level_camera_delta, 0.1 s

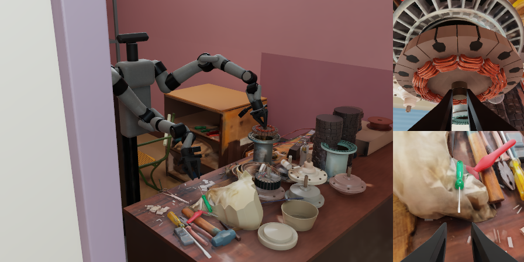R -4 754 1485, 31 66 -69, -91 -1 -42, 26. L 345 635 1831, 37 92 -16, 43 -1 91, 15. Camera 871, 0 34 94, 100 0 0

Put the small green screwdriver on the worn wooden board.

R502494499499500499499 L499511496499501500485
